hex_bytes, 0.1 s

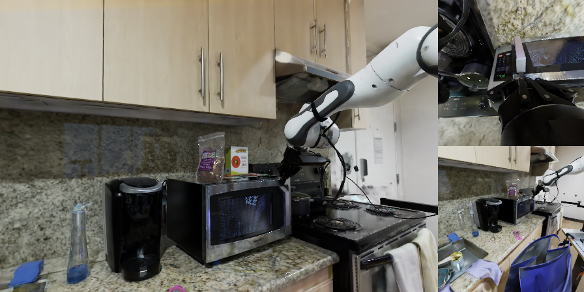R 267 115 950, -23 85 47, -90 0 -43, 0. Camera 395, 0 -4 100, 100 1 0

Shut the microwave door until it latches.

7D1808817800800800FFE
